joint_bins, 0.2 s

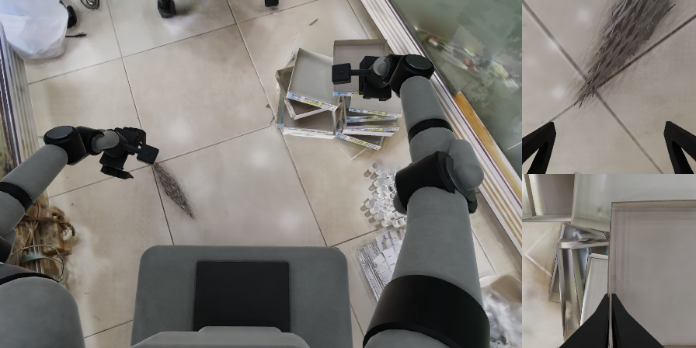R joints -49 21 -34 -35 -32 -5 -61, 594 -292 175, 16 9 -98, 99 -2 15, 2. L joints -31 50 -47 -72 -24 -12 -59, 423 315 79, -4 -15 -99, -96 27 0, 89. Camera 123 -39 944, 30 1 -95, 2 -100 0

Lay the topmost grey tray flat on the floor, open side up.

126 129 119 128 135 129 131 3 128 128 129 129 128 127 128 252
